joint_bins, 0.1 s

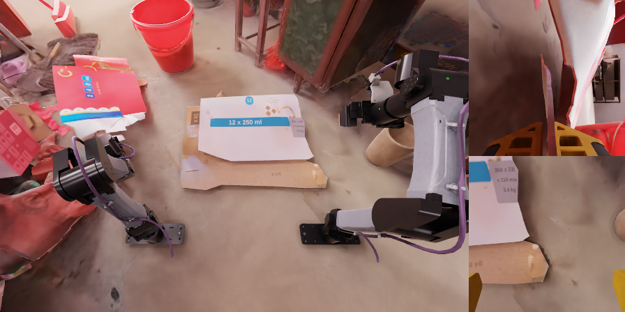R joints -13 78 97 -84 -5 -10, 275 -357 297, 44 0 -90, -2 -100 -1, 93. L joints 31 98 26 54 -12 -82, 342 549 95, 70 65 -30, 36 4 93, 2. Camera -125 19 770, 51 1 -86, 1 -100 -1

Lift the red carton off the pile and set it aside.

128 128 128 128 128 128 255 128 132 131 121 130 122 0
